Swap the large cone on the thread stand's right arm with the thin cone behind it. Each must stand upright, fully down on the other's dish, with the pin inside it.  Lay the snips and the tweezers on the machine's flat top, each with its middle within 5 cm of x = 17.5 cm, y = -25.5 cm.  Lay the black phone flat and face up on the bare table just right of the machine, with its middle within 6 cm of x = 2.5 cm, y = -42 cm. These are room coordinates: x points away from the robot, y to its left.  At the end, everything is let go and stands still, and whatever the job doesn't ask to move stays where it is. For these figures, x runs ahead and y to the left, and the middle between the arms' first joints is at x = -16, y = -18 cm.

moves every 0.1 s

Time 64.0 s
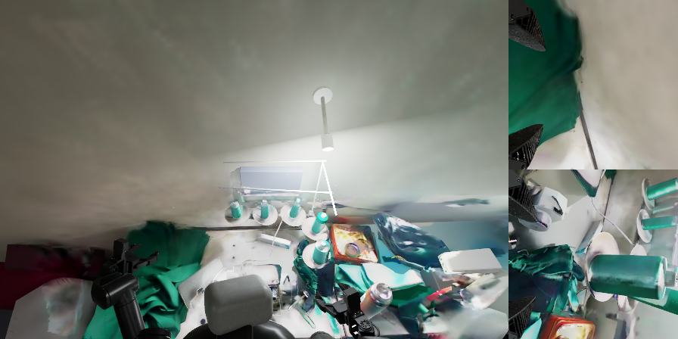C547 R573774338476557579595498531092e571734205 L377778384528558576594500466092e404766273

R498510495496498498460
R495520490493496497460
R491531483489493495460e531477501
R490540478486492494465e539474505
R488544475484491494480
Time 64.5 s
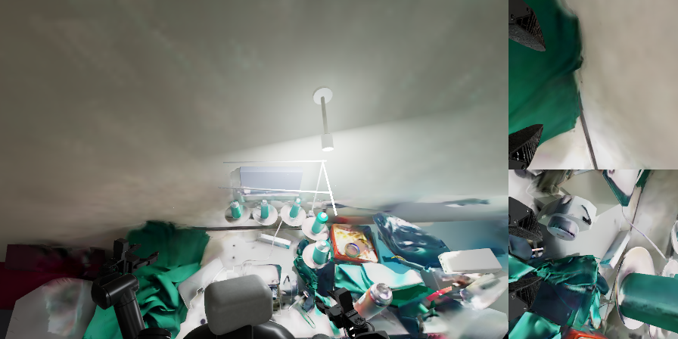C547 R570788331474571565592497540044e582728207 L377778384528558576594500466092e404766273

R489543476484491494489
R488542477485490493500
R488542478485490493500
R488544479486491494500
R490546483488492494500
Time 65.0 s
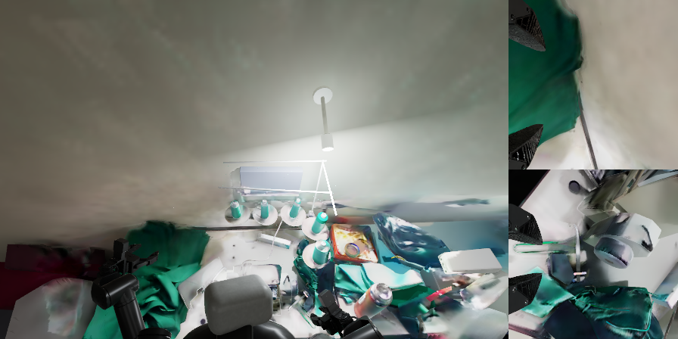C547 R565810319476588540584499554037e598727218 L377778384528558576594500466092e404766273

R492545486490493496500
R493541490493494497500
R497530494496497497500
R497519496497498498500
R499509499
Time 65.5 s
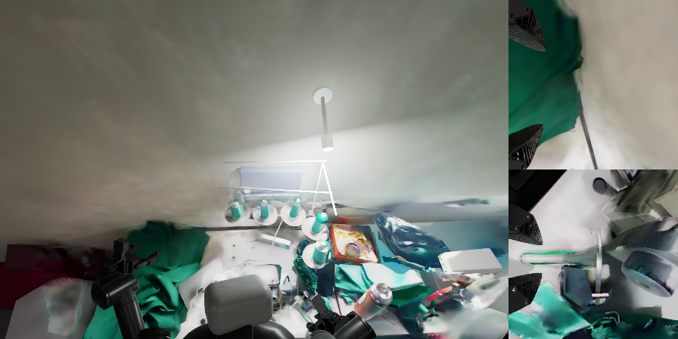C547 R563825315478593530580500560037e603731228 L377778384528558576594500466092e404766273

R500503500
hold
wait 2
R500507501
R498515501500501500500
R498517500
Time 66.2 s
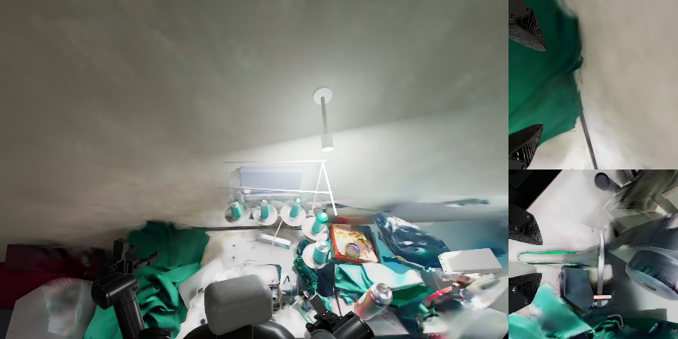C547 R562829316478593530580500559037e603732229 L377778384528558576594500466092e404766273

R498515500
R499511500
R500508499
R500504500500500500463
R500502500500500500463
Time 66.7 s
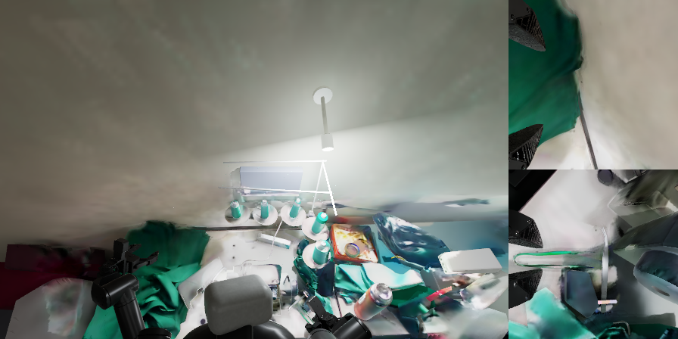C547 R562833315478593530581500559024e603734230 L377778384528558576594500466092e404766273

R500500501500500500473
R501500500500501500481
R501500500500500500481
R500500500500500500481
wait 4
R500489499
R501478499
R497463502501495501490
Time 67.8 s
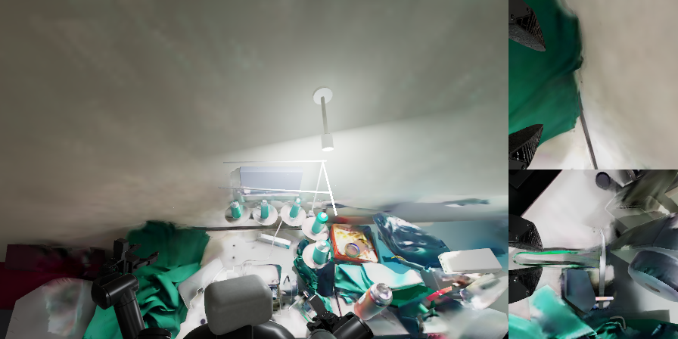C547 R562827315478593529580501560020e604732230 L377778384528558576594500466092e404766273

R496454504501490501490
R495447509501485500490
R494444511501482500490
R493442512502480500490
R493442511502480500490
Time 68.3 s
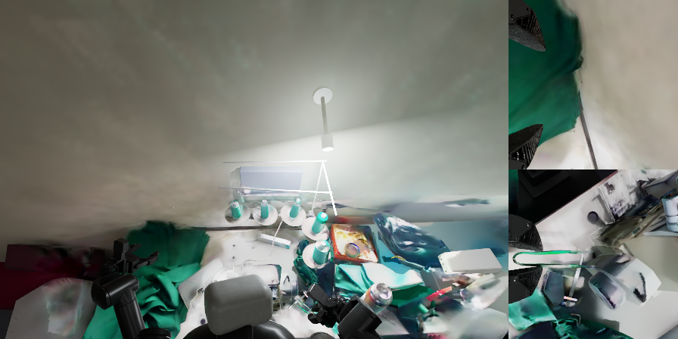C547 R558801318468592521559502580020e613721237 L377778384528558576594500466092e404766273

R493443512502480500490
R493443514502480500490
R486447519502481499490
R479450525503481499490
R469460532503482499490
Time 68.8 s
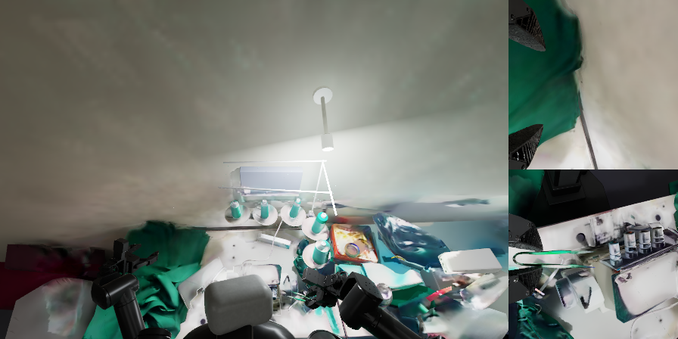C547 R550775326462592510529502596020e621709258 L377778384528558576594500466092e404766273

R464470537502485499490e508444585
R461480538501488498490
R460487540501490498490
R461493536500491498490
R461496533499492498490
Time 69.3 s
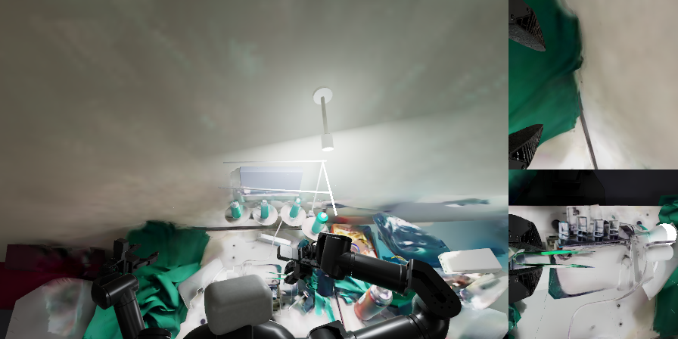C547 R529767344462592504509500600020e615679296 L377778384528558576594500466092e404766273

R468503527499495498490
R474510521500497499490
R479517514
R481520512
R488518508
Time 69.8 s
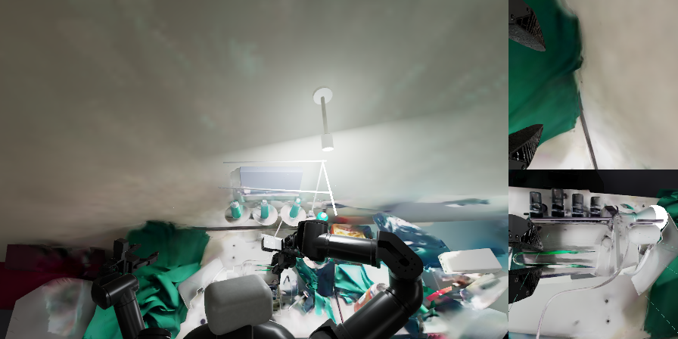C547 R518773354463593502505500600020e603673313 L377778384528558576594500466092e404766273

R493515504
R496512501
R498511500
R500507499500499500514
R500503500500500500514
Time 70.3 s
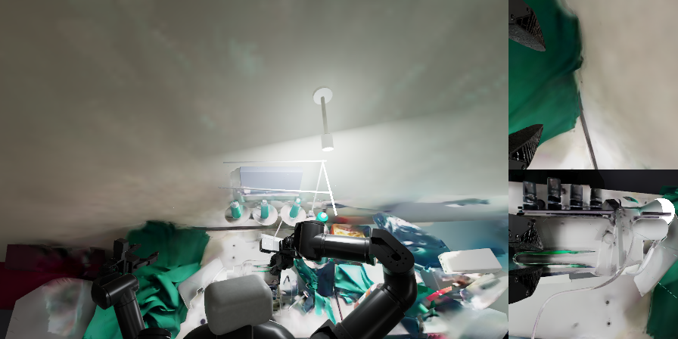C547 R517778355463593502505500600025e601675316 L377778384528558576594500466092e404766273

R499500499500500500512
R499500499499500500505
hold
hold
hold
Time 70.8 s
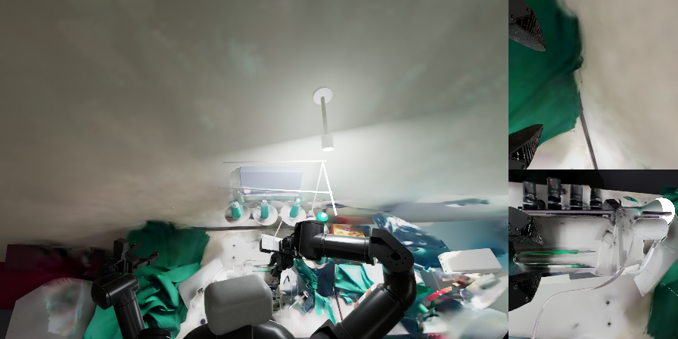C547 R517778355463593502505500600033e602675315 L377778384528558576594500466092e404766273

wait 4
R502489499
R505477498500501500500
R513477493502509502500
R521484486502516503500
R524492479501518503500
